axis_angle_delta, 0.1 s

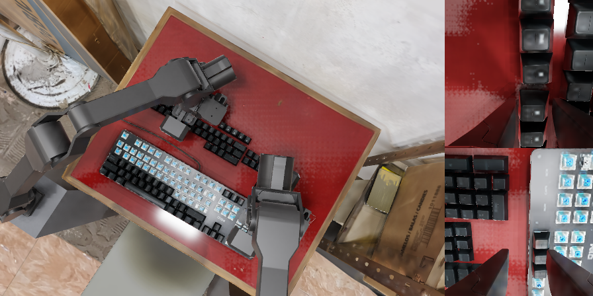R 295 -171 124, 4 3 -100, -100 -2 -4, 23. L 414 81 16, 1 0 -100, -100 -2 -1, 22. Camera 292 -84 890, 8 6 -99, 53 -85 0

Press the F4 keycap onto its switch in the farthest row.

right position: 0.0 0.0 0.0; gripper: 2.3
left position: 0.0 0.0 0.0; rotation: -0.58 -0.42 -0.70 0.7; gripper: 0.6
